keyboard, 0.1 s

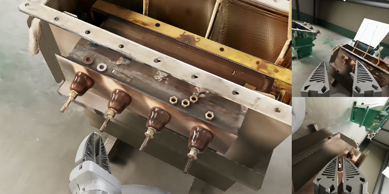R -119 668 243, -13 49 86, -63 -71 31, 16. L -289 457 135, 9 37 92, 95 -32 4, 119. Camera 1433, 0 88 47, 100 0 0

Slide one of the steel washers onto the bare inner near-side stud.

R> s1 x4 L> x1
